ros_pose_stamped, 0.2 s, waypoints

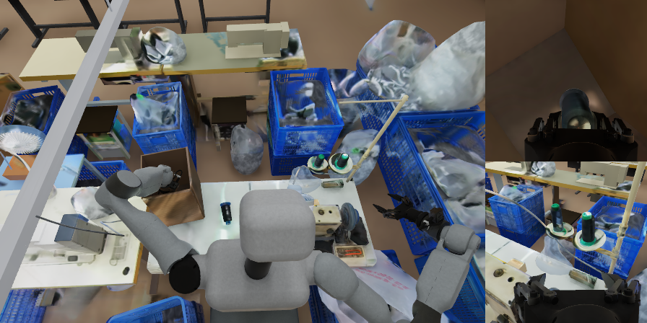R 300 -566 369, 72 41 -56, 51 -86 3, 89. L 426 428 107, -7 3 -100, -93 35 7, 49. Camera -141 22 1421, 53 1 -85, -2 -100 -3
right_pose: {position: {x: 0.2998, y: -0.5656, z: 0.3693}, orientation: {x: -0.850, y: -0.239, z: -0.457, w: 0.112}}
right_gripper: {position: 0.0894}
left_pose: {position: {x: 0.4259, y: 0.4284, z: 0.1066}, orientation: {x: 0.568, y: -0.822, z: -0.032, w: 0.019}}
left_gripper: {position: 0.0488}

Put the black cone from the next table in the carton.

left_pose: {position: {x: 0.4269, y: 0.4284, z: 0.1014}, orientation: {x: 0.568, y: -0.822, z: -0.032, w: 0.017}}
left_gripper: {position: 0.0062}
